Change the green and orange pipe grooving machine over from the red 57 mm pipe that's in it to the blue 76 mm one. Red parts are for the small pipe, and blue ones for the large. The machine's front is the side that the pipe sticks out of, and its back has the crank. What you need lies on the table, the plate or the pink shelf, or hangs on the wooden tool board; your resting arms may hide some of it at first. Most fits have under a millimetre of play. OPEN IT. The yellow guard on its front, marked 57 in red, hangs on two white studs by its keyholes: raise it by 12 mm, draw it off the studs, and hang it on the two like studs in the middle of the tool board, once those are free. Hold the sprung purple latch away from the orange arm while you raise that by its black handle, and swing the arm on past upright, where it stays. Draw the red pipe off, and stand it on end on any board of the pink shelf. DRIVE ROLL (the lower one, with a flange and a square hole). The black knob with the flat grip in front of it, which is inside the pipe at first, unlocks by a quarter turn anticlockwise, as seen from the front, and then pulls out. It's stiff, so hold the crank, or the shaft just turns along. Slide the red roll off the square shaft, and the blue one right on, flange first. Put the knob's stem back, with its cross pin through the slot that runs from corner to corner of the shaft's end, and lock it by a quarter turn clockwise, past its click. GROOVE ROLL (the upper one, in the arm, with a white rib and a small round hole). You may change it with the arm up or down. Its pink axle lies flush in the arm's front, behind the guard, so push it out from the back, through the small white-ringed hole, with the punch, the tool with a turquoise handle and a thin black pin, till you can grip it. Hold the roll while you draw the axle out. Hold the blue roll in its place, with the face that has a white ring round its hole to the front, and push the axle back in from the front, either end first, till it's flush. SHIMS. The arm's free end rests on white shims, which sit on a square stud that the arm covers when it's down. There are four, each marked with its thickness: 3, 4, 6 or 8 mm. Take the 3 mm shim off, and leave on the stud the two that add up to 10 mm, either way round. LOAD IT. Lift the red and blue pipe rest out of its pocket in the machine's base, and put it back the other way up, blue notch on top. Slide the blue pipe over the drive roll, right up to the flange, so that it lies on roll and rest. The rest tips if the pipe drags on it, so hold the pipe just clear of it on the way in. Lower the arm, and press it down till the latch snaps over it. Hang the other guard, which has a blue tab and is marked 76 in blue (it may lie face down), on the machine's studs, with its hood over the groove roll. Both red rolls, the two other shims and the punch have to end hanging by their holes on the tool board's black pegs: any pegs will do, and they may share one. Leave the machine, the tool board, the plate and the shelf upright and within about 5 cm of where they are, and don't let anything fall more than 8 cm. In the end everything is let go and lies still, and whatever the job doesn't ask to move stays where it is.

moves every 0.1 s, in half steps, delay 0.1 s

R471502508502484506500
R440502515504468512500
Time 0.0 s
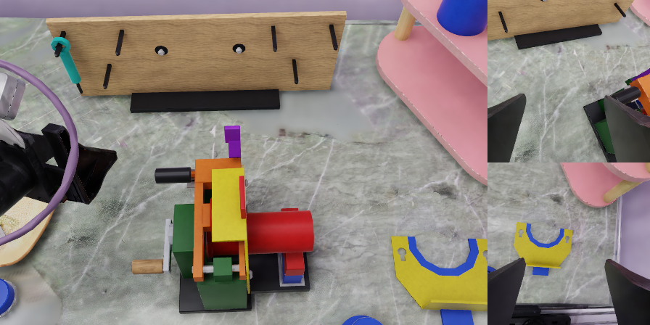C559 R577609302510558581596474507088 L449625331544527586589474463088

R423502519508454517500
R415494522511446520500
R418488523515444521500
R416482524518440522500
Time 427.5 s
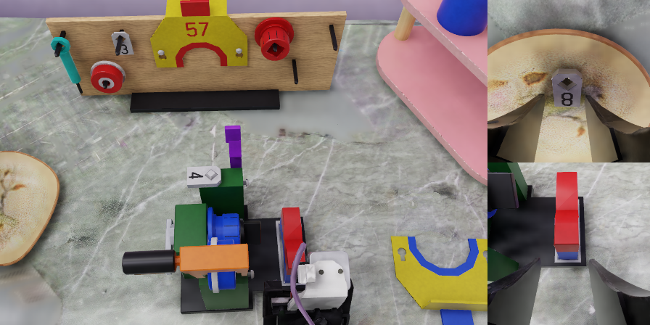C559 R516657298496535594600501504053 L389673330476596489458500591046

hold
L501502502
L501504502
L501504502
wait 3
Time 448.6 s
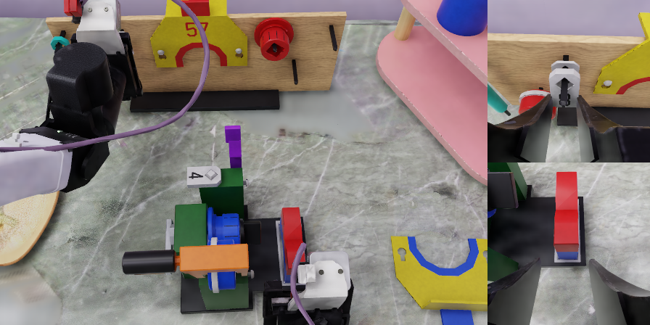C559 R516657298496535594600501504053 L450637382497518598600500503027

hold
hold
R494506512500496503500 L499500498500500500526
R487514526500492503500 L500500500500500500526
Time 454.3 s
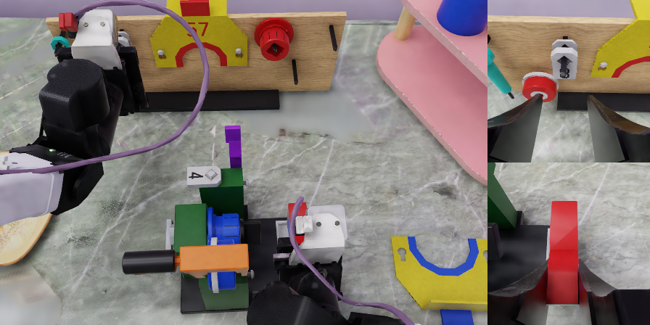C559 R518656311497535594600497504026 L451636374498519598600499502052

R487476506503498507490
R493486503
hold
hold
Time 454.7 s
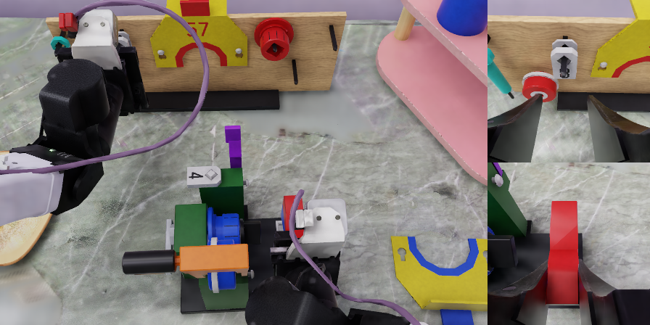C559 R516652312496533594600500504026 L451636374498519598600499502052

hold
hold
R521502478493504498490 L504502486498508504496
R542502456487506493490 L507508474495518507500
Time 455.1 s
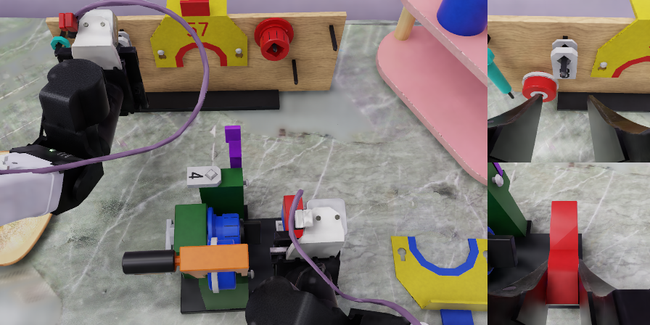C559 R516652312496533594600500505026 L451636374498519598600499502052

R561502435481510489490 L510512461492526509500
R558506441481510489490 L509514457489528509500
R565508437469506494490 L500500443488536510500
R574510435458502498490 L494486435487546513500
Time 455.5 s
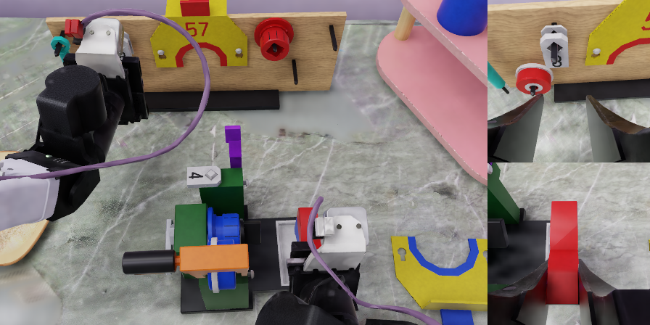C559 R520649306497538592600501503026 L452639372505522597600502495049

R573504447448500506490 L493474418486554514500
R563502460442498514490 L498468409487562516500
R556514480438506512490 L510472397484564515500
R546528484435506509490 L515486388481566515500
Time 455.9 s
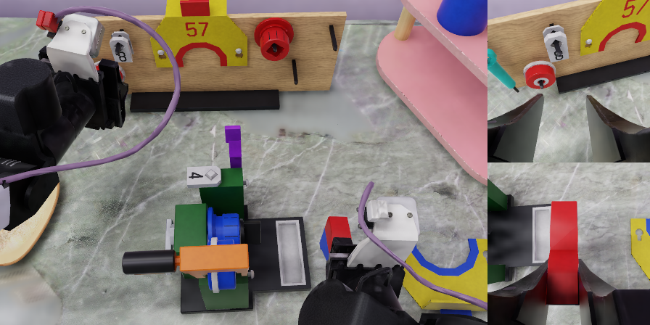C559 R531645302496554584600509499026 L449631364524526594596507474049

R526532479447502504490 L516508402480554514500
R512530477450502505490 L518510401482552512500
R506526479453506505490 L516504399483550511500
R506520485457510507490 L513498405485546510500
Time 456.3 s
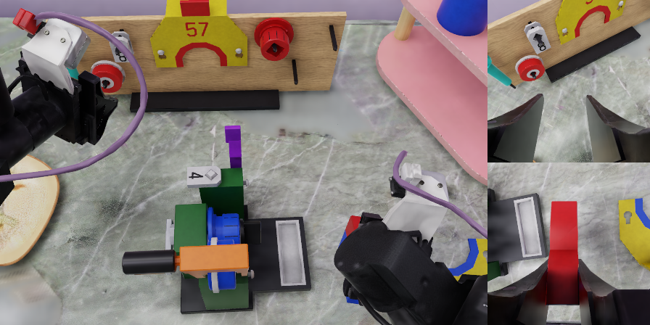C559 R537646303498570571599514490026 L450626352542532585587510452049

R504514489458516508490 L512482397488544507500
R500514484456518510490 L515476395488544507500
R496514483456518510490 L516474399489542506500
R495514481456520510490 L517466397492542506500
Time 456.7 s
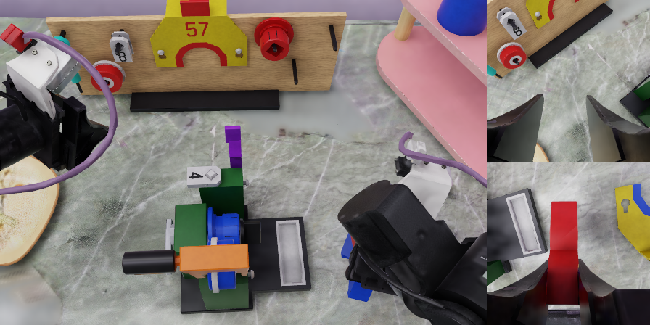C559 R538646304501580560597514480026 L450623340555539574577511438049

R495514478456520512490 L517468394491544505500
R492514478458520511490 L519472392489542506500
R491514476458520511490 L520472391489542506500
R490516475456520512490 L525472387489544506500
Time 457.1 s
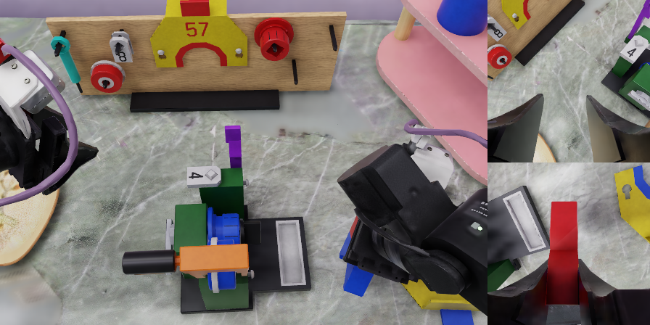C559 R537646305502588548594515468026 L451616328564542564566512426049

R491516473456520512490 L525474387488542504500
R493516472454522514490 L525474385488542504500
R492516471453520515490 L527476381485544504500
R492514471457518514490 L526480389485540504500
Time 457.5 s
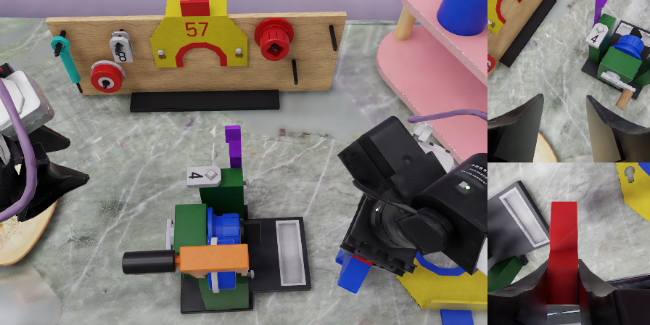C559 R537646306501594534589515458026 L453611316571547552553514416049

R493516469454518516490 L530478388485540504500
R495516468453518518490 L534476386484540505500
R496514470456516515490 L533478394487536503500
R499516470453516518490 L538468400492536506500
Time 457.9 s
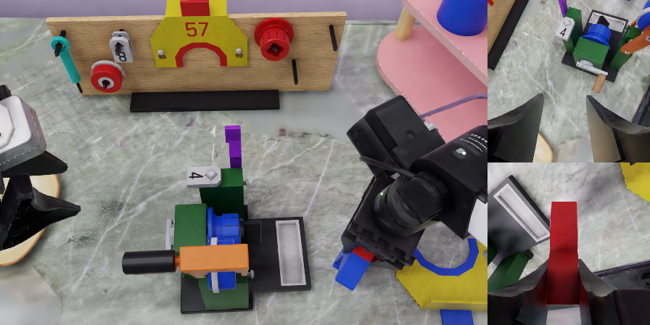C559 R537648306497598521585513448026 L455606305575552540539513409049

R500518469448514521490 L544466405495536507500
R503518472448514521490 L561472407494540505500
R502518470451512522490 L565486414491538505500
R498514468455508521490 L562504424487534506500
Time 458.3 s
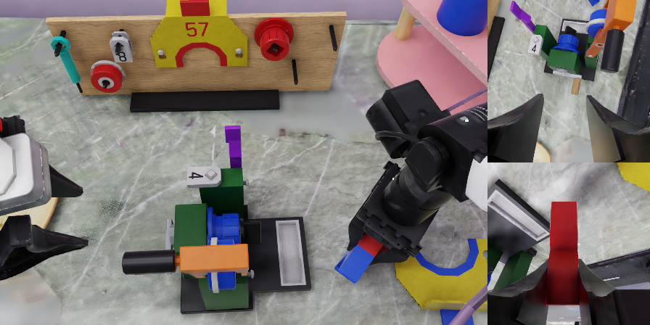C559 R539650307492599506579510439026 L463599293580554525520516403049

R492506468461506519490 L546508442485522504500
R496516475461508519490 L524506466487512503500
R498526481458510521490 L507504484488506502500
R496524480463510517490 L501502489492504499500
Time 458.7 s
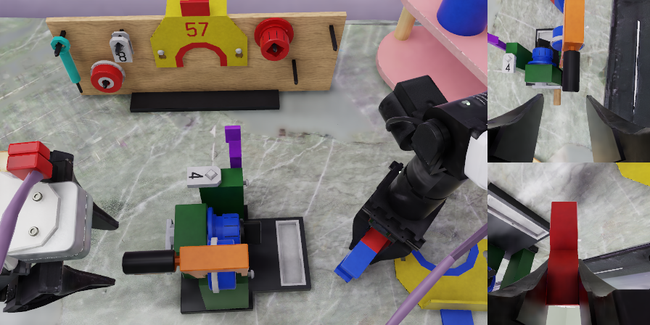C559 R540653308485599496575508435026 L471599285581557512506513401049

R495526478467508514490 L500504487492504499500
R490518478476504512490 L499504483492504499500
R490518478480504511490 L499504483492504499500
R492522481479504509490 L499504483493504498500
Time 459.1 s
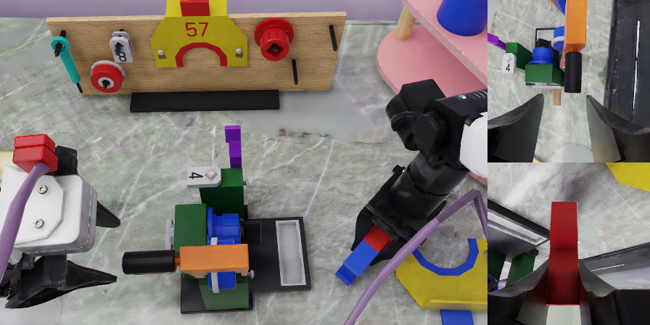C559 R542657308482598489573505431026 L471599286581558512506512401049

R494524479481504508490 L500502484494504499500
R494528477479504509490 L501500489496504498500
R494524474479504509490 L502500490
R494524467478504508490 L502498493
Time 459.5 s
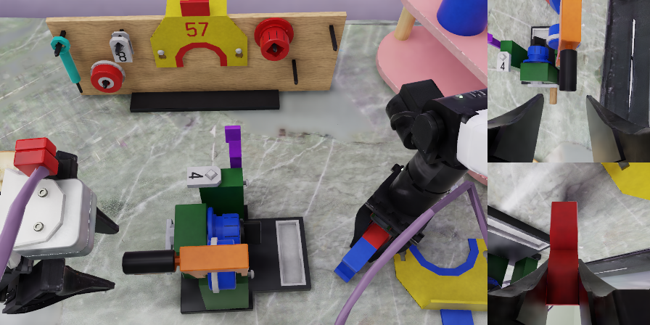C559 R542659310482598489572506431026 L471600284581558510505509401049

R495524458477504506490
R493522457475504504490
R495518458477504506490
R493514462477504506490
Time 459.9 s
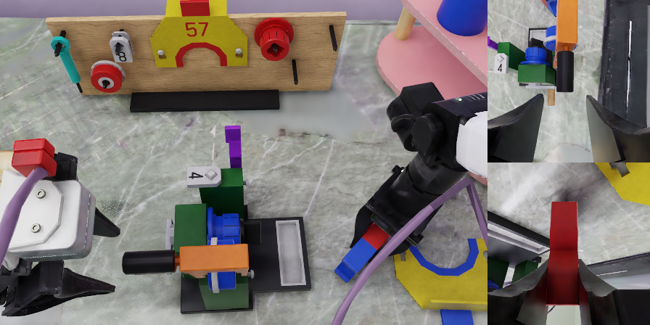C559 R542660310482598489572506430026 L471600284581557509504509400049

R493514462477504506490
R493514459477502506490
R493514459477504506490
R494510464478502505490
R495504471483502504490
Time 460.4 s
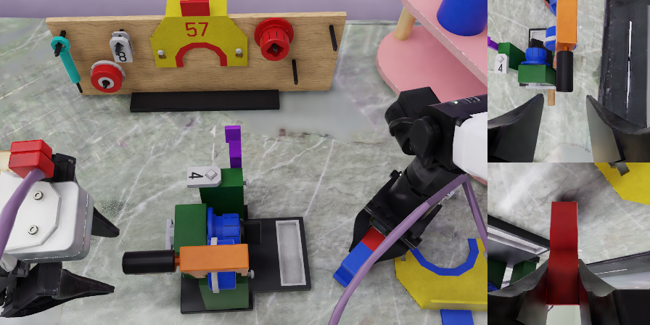C559 R542662309480597485571504430026 L471600284582557509504509400049

R496500480488502502490
R500498487493502501490
R501496492
R500498497
